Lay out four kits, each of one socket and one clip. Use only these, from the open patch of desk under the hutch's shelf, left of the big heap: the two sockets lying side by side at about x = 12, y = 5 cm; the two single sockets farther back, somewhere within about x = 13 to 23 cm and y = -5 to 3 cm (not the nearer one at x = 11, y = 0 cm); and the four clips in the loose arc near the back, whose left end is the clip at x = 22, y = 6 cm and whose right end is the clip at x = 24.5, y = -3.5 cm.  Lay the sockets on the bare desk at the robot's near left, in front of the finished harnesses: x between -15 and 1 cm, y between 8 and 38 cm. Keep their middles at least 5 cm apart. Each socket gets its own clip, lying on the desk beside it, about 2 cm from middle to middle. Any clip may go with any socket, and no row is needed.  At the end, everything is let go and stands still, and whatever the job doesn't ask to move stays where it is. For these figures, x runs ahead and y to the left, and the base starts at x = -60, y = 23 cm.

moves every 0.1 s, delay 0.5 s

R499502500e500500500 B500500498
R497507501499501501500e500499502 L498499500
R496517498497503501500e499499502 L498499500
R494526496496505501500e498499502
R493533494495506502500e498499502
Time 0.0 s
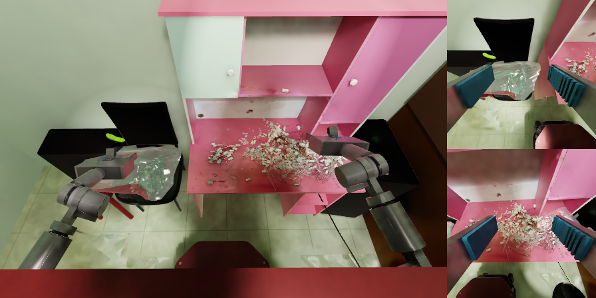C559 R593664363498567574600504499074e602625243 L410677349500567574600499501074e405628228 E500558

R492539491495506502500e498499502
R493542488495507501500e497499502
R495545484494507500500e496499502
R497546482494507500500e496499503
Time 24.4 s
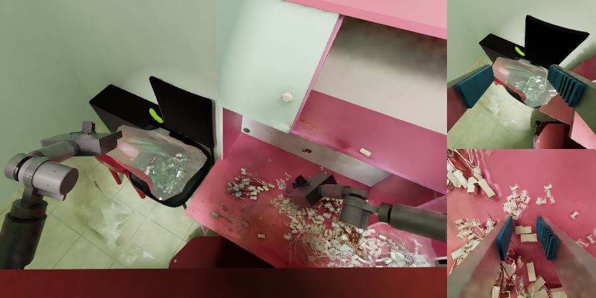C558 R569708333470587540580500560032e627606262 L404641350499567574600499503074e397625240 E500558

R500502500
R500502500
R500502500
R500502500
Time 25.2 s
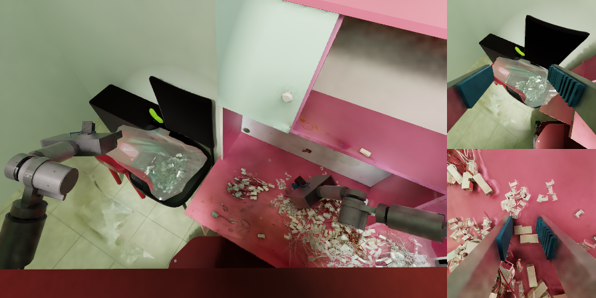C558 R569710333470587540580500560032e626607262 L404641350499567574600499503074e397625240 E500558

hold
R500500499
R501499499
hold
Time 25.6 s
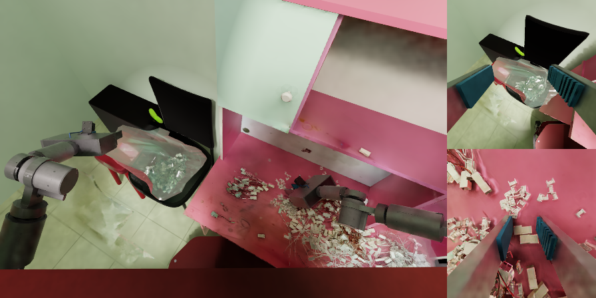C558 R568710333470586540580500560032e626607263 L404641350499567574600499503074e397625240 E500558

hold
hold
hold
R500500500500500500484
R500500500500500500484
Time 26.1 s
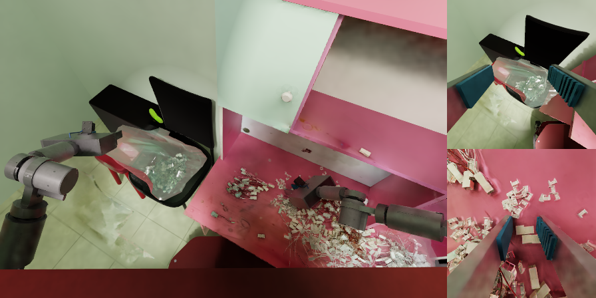C558 R568710333470587540580500560032e626606263 L404641350499567574600499503074e397625240 E500558

R500500500500500500493
R500500500500500500493
R500501500500500500493
R498491500
R495480499
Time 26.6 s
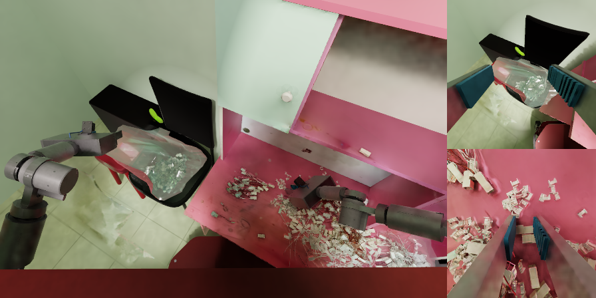C558 R568710333470587540580500560023e627606263 L404641350499567574600499503074e397625240 E500558

R481471496
R467465493
R478478495
R495495499
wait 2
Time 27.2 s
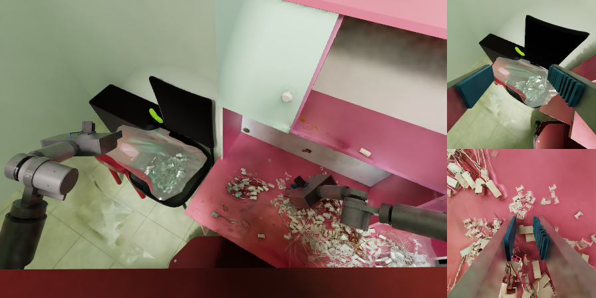C558 R565703331471587539580500560023e628605263 L404641350499567574600499503074e397625240 E500558

hold
hold
R495500501e497503500
R483501504502499500490e487509500
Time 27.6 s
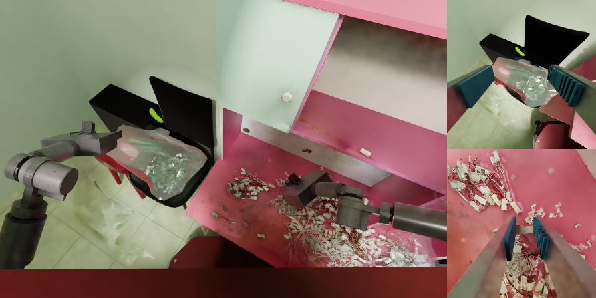C558 R559697330470587540580500560023e628605263 L404641350499567574600499503074e397625240 E500558

R466503507504497500490e475517499
R452504507504496501504e463523498
R442504504504496501500e453526494
R436505498503497501490e445526489
R433506490e440523484
R434507481499498500504e438519480
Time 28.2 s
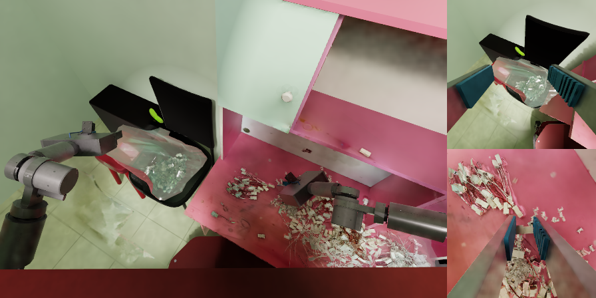C558 R552698332470586542579498561023e621609262 L404641350499567574600499503074e397625240 E500558

R438508474497498500500e439513477
R444507469496499500490e445507476
R453506468495500500490e454502479
R464504473496499500504e466500483
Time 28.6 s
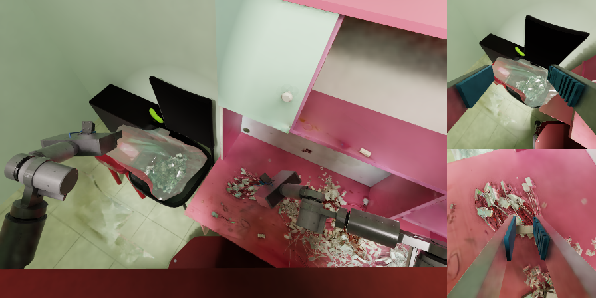C558 R527700331467583544577496564023e601618258 L404641350499567574600499503074e397625240 E500558

R479503483e480499489
R492501493499500500490e492500496
R499500498
R500500500499500500504
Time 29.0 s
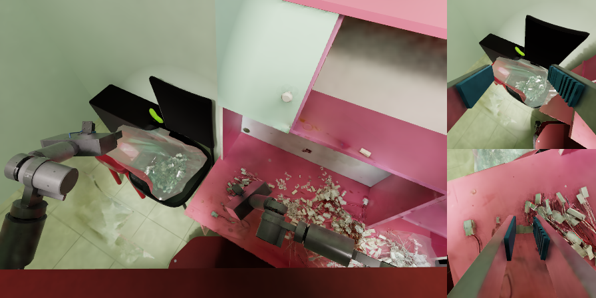C558 R507703321467586540575498566023e581622250 L404641350499567574600499503074e397625240 E500558

hold
R500501500500500500490
hold
R500500500500500500504
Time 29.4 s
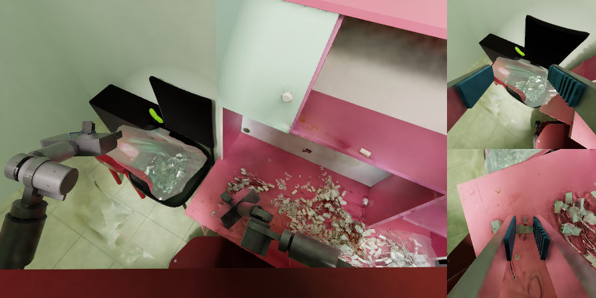C558 R499704314467587537575500566022e572622246 L404641350499567574600499503074e397625240 E500558

hold
R499507499500500500490
R499512499
R500514499501500501504
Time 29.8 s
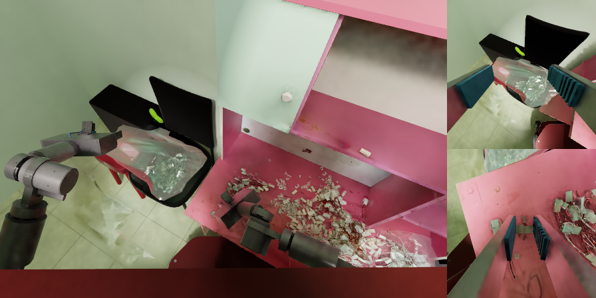C558 R499704314467587537575500566022e572622246 L404641350499567574600499503074e397625240 E500558

R499512499e506499510
R500508499500499500490e508498514
R501505500
R501502501500500500514
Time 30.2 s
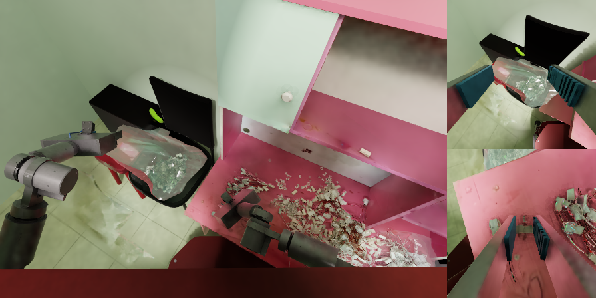C558 R499706314467587537575500566022e572622246 L404641350499567574600499503074e397625240 E500558

R500501500500500500509
hold
hold
hold
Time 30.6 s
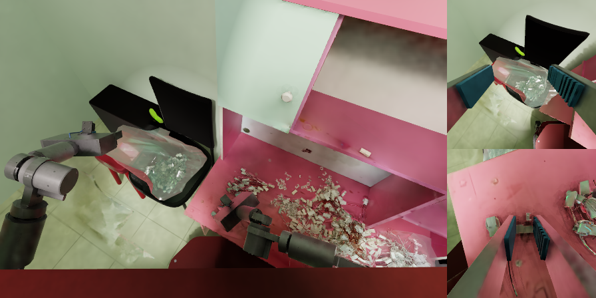C558 R499710314466586537575500567022e573621249 L404641350499567574600499503074e397625240 E500558

hold
hold
R503490501
R505480502
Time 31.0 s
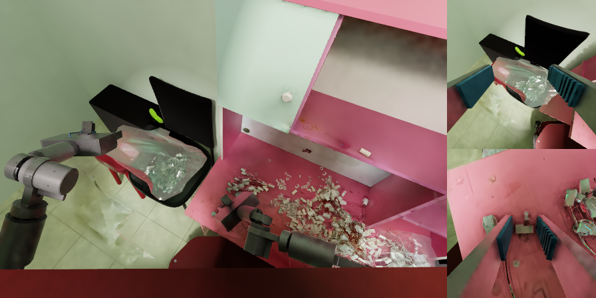C558 R499710314466587537574500567032e574621249 L404641350499567574600499503074e397625240 E500558

R523475509500501500490
R539472516500500500490e546500517
R547472518e552495522
R546471519
R527484511
R508496504
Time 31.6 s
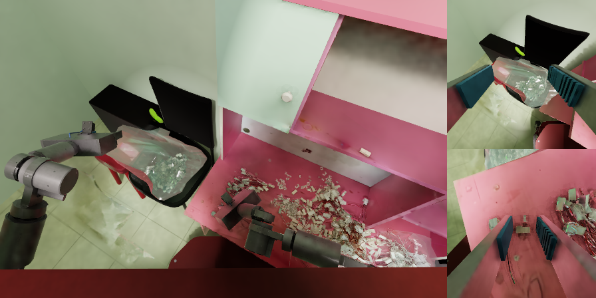C558 R502702315466586537574501567026e580621251 L404641350499567574600499503074e397625240 E500558

hold
hold
hold
R507501509500505500500e498501500
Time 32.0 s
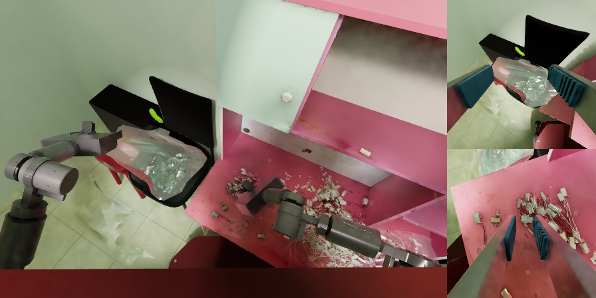C558 R519692323467586538575500566022e595620256 L404641350499567574600499503074e397625240 E500558

R529503531501516500500e498501499
R558506553502528500500e498501499
R583511560502536500500e497502498
R598518551501540500500e496503497
R601524532500540500500e495503497
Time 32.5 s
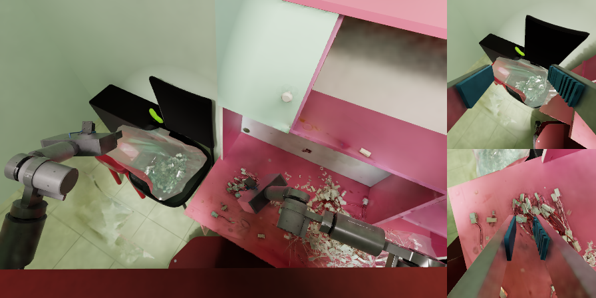C558 R520692324467586538576501565022e596620256 L404641350499567574600499503074e397625240 E500558

R592527513498536500500e496503497
R571525499498528501500e496502498
R542517495498516501500e498502498
R515507497499506500500e499501500
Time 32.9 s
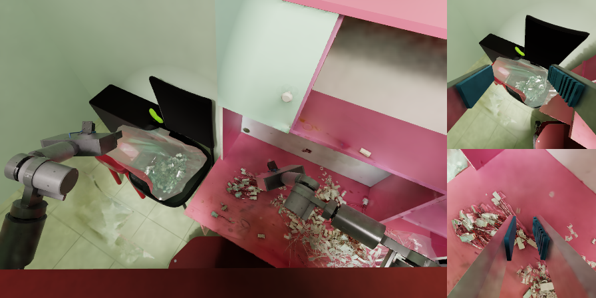C558 R547696344487586550596499526022e595621255 L404641350499567574600499503074e397625240 E500558

R502501500
hold
hold
hold
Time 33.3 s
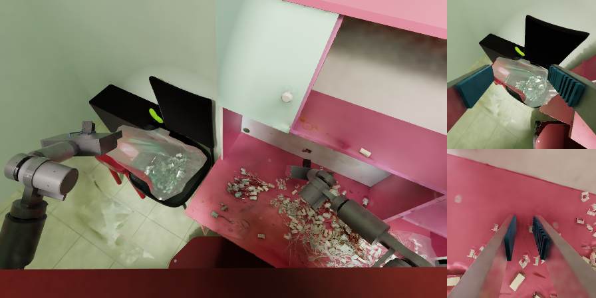C558 R581706350510587549598500479022e594622254 L404641350499567574600499503074e397625240 E500558

hold
R499504501
R497507501500499500500
R498507501
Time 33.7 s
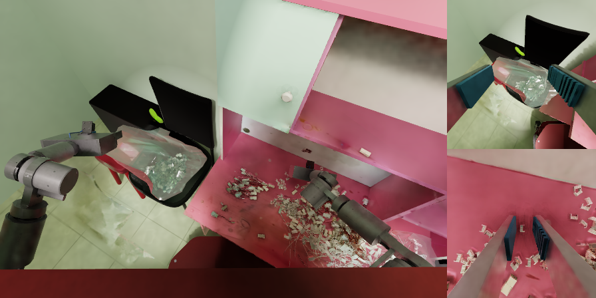C558 R583707349512587548597500476022e593622254 L404641350499567574600499503074e397625240 E500558

R499506500
R500504500
R500503500
R500502500500500500483
R500501500500500500483
R500501499
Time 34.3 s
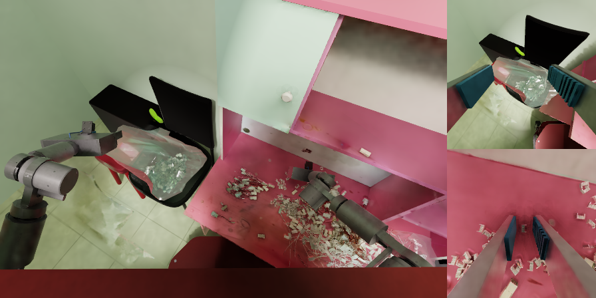C558 R583710349511587548597500477022e593621255 L404641350499567574600499503074e397625240 E500558

hold
hold
hold
R498490499500500500505
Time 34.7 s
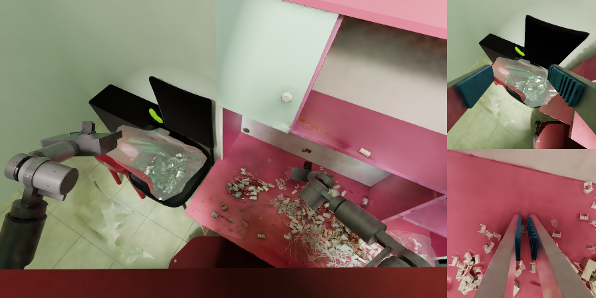C558 R582710350511587549597500478006e592621255 L404641350499567574600499503074e397625240 E500558

R495480498
R482471490
R470466483
R481481488
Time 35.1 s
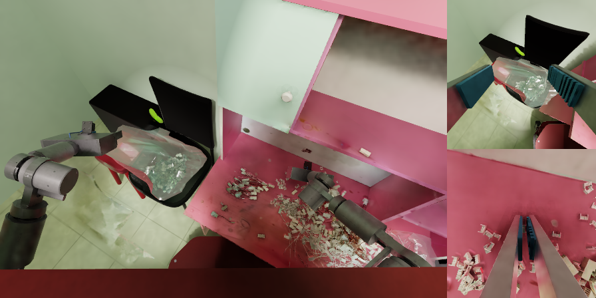C558 R582710350511587548597500477006e592621255 L404641350499567574600499503074e397625240 E500558

R495496497
hold
hold
hold
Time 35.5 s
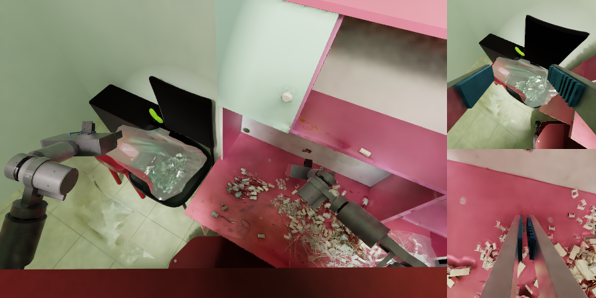C558 R577700347512587548597500477006e593622252 L404641350499567574600499503074e397625240 E500558

R484504494500494500500e497501496
R442511477499479499500e490503487
R398515455498464499500e481505479
R375513437499457500500e476504474
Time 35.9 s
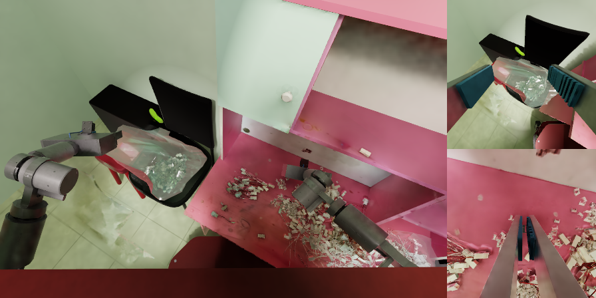C558 R573697345511587548597500477006e591623249 L404641350499567574600499503074e397625240 E500558

R384507433500461502500e478503474
R422501450501474502500e485501482
R468500478500490501500e494501492
R495500496
hold
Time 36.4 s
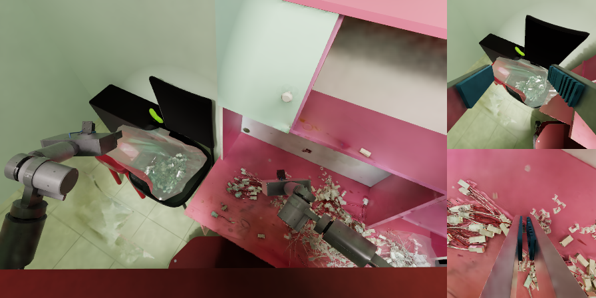C558 R538702328490587548597498523006e586624243 L404641350499567574600499503074e397625240 E500558

hold
hold
hold
R500506500
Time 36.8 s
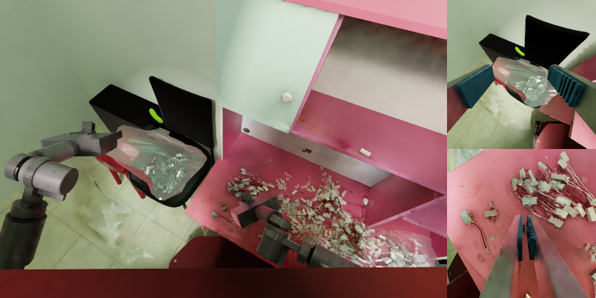C558 R518702315478587544589500545006e581625237 L404641350499567574600499503074e397625240 E500558

R500512500
R500515501501500501500
R499514501
R500514500
R500510500e503499507
R500505500e504500508
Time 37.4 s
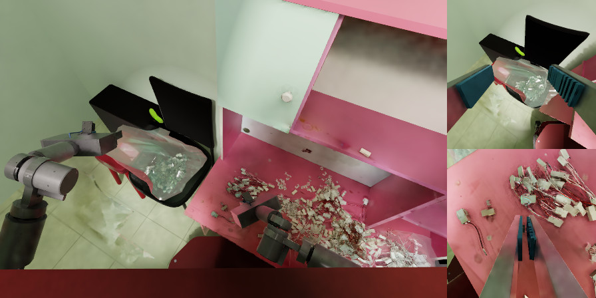C558 R519705315478587544590500545006e581625238 L404641350499567574600499503074e397625240 E500558

R501502501500500499514
R500501500500500500509
hold
hold
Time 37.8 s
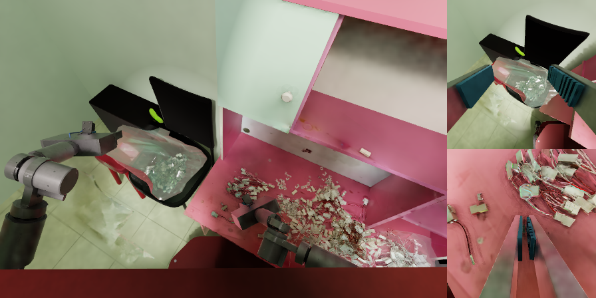C558 R518709315477587544589501545006e581625238 L404641350499567574600499503074e397625240 E500558

hold
hold
hold
R502490501
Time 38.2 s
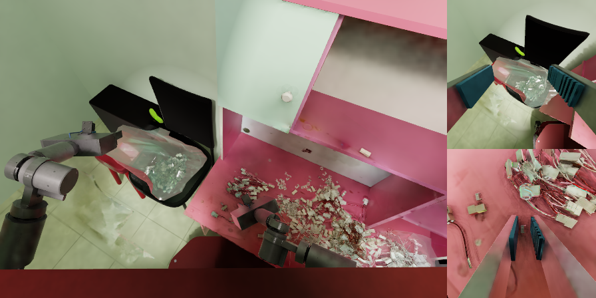C558 R518710315477586545589500545015e581624240 L404641350499567574600499503074e397625240 E500558

R505480502
R520471506500500500510
R534466509500500500510
R524481506
R508496501
hold
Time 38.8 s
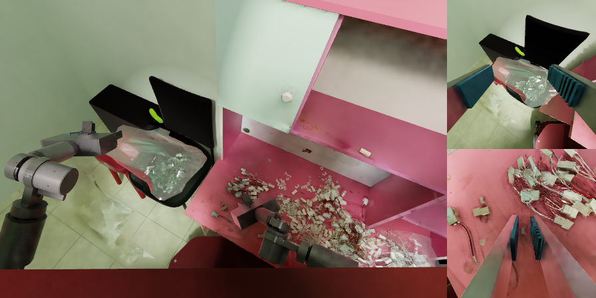C558 R518705316477586545589500545015e584625240 L404641350499567574600499503074e397625240 E500558

hold
hold
hold
R502501502500502499500e498500501
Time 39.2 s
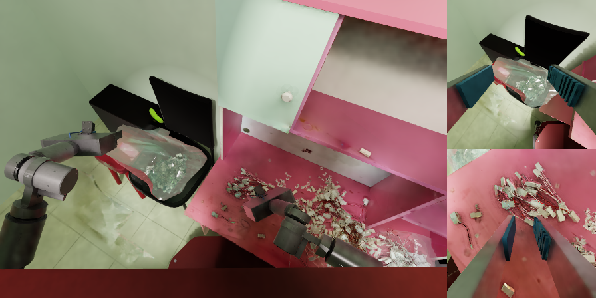C558 R528697319477586545589500545025e591625239 L404641350499567574600499503074e397625240 E500558

R507503506499506499500e496500503
R515504510498511500500e495500505
R522505515498516500500e494500506
R528506517497520499500e491499509
R532506518497524499500e490498511
R535506518498527499500e489498511
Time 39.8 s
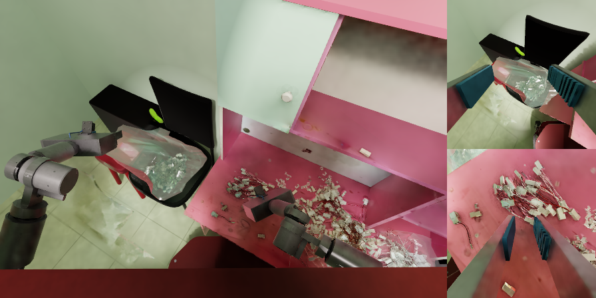C558 R529698319479587545591500541025e590625240 L404641350499567574600499503074e397625240 E500558

R537505516499529499500e488498511
R538504513499530499500e487497512
R537503510500530499500e487497512
R535502506501530499500e487496512
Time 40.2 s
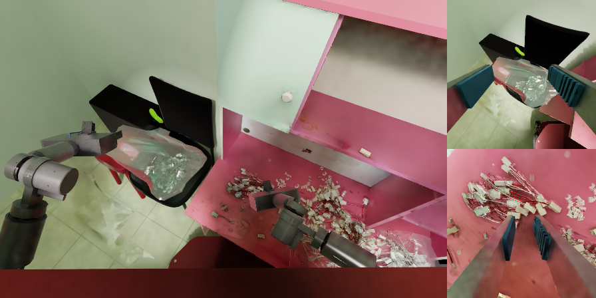C558 R540700325494589545599501512025e587624243 L404641350499567574600499503074e397625240 E500558

R532501503501528499500e488496511
R528500501501526499500e488496511
R524499498502524498500e489496510
R520499497502521498500e491496508
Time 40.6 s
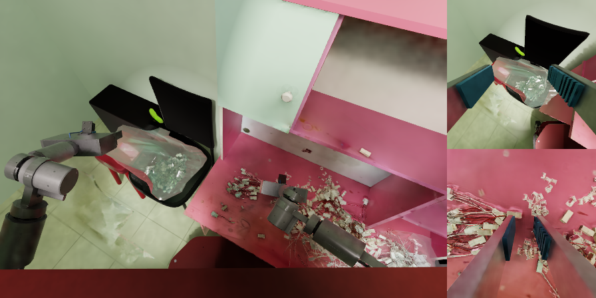C558 R555702331513590542596499473025e583623247 L404641350499567574600499503074e397625240 E500558

R516499497502516499500e493497506
R511499498502511499500e495498503
R506499498501507499500e496499502
Re498499501
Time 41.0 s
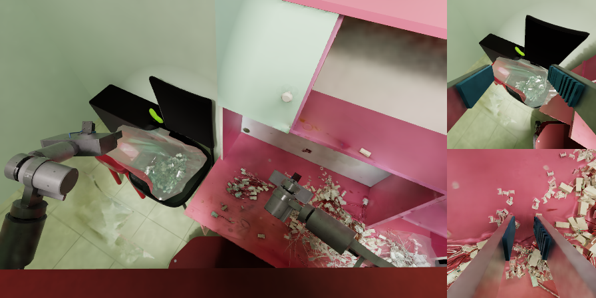C558 R569703331533588534573499432025e577621252 L404641350499567574600499503074e397625240 E500558

hold
hold
hold
hold
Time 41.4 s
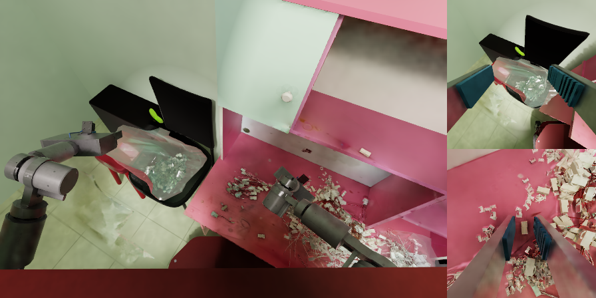C558 R574702330540587529560499420025e575620254 L404641350499567574600499503074e397625240 E500558

R500507500
R500512500
R499514500
R499513500
R499511500
R499509500e503498505
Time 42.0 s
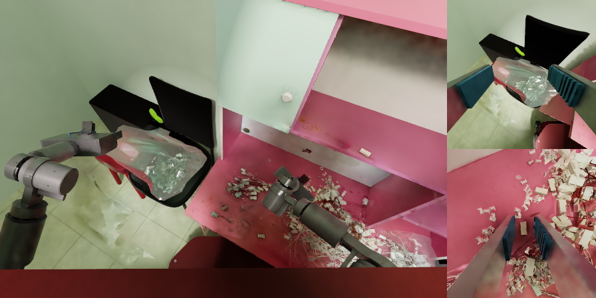C558 R575704330540587529559499419025e574620254 L404641350499567574600499503074e397625240 E500558

R500506500e505499505
R501503501
R501501501500499500482
R500500500500499500481
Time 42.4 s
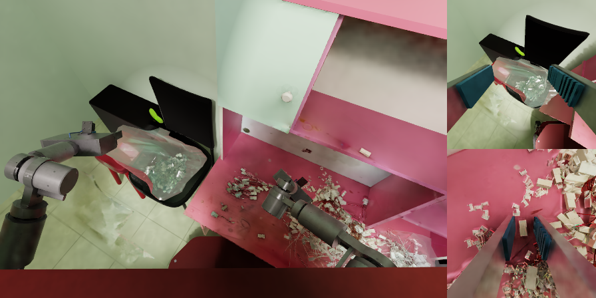C558 R574708330540587529559499419025e573619255 L404641350499567574600499503074e397625240 E500558

R500501500500500500494
hold
hold
hold
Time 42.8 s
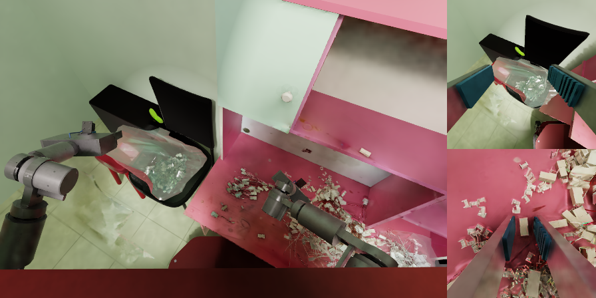C558 R574710330540587529560500420012e573619257 L404641350499567574600499503074e397625240 E500558

R497490499
R495480498
R486468494
R477458491
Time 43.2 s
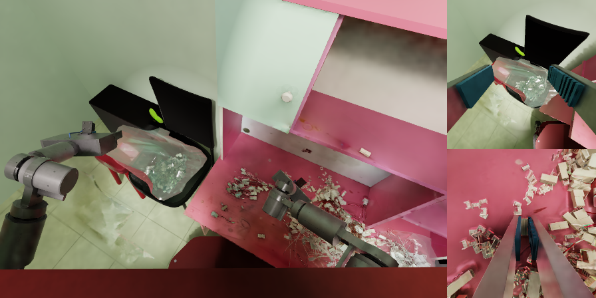C558 R574710331540587530560500420009e574619257 L404641350499567574600499503074e397625240 E500558

R467458488e494499500
R462462486e489496503
R477480492
R494495499
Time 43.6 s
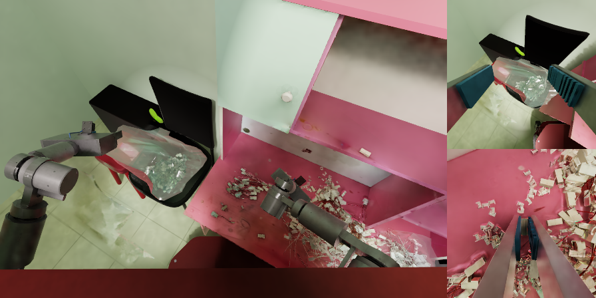C558 R571702329540587529559500420009e574619256 L404641350499567574600499503074e397625240 E500558

hold
hold
hold
hold
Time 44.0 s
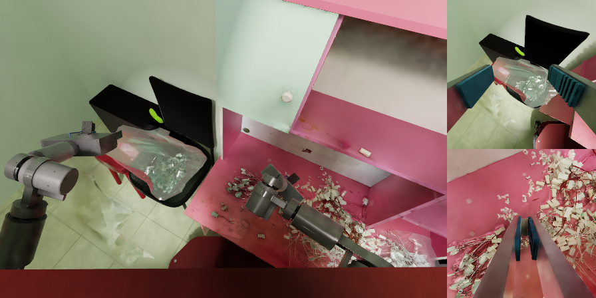C558 R558687324539587530560500420009e571619255 L404641350499567574600499503074e397625240 E500558

R498502500500498500500e500501499
R493506500499493501500e501502496
R486512500498486501500e502504492
R480517499497480501500e503505489
R474521498497474501500e504506486
R468522496497470502500e504506483
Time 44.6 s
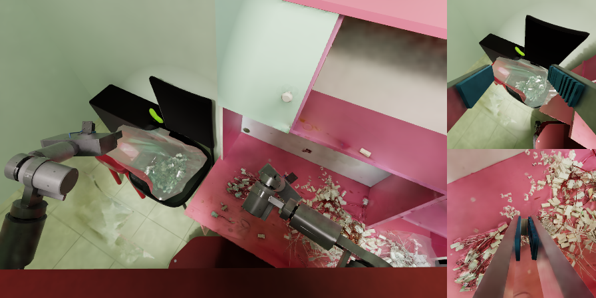C558 R558687325539587530560500420009e571619254 L404641350499567574600499503074e397625240 E500558

R464522492498468502500e505506481
R461521488499467501500e505506480
R460519485500466501500e505505480
R460516483502467501500e505505480
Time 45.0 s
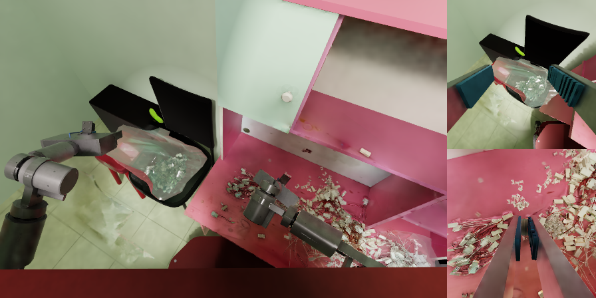C558 R550694324528589536581498442009e572621250 L404641350499567574600499503074e397625240 E500558

R462513481503470501500e505504481
R465509481503474501500e504503483
R471506483503478501500e503502486
R478504486502484501500e503502489
